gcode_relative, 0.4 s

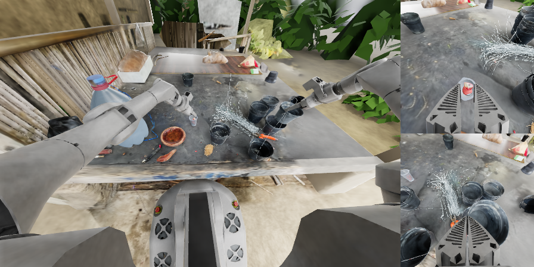R 589 -592 269, 51 11 -85, 41 -90 13, 1. L 739 12 116, 47 -35 -81, -60 -80 0, 40. Base. Head -5 50. Camera 45 19 699, 64 -7 -76, -7 -100 3

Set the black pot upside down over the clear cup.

T1 G91 G1 X-41.9 Y-61.1 Z5.3 A13.2 B-2.9 C-18.1 S0.0
T2 G91 G1 X-29.7 Y9.7 Z42.2 A-6.7 B1.8 C2.0 S49.4
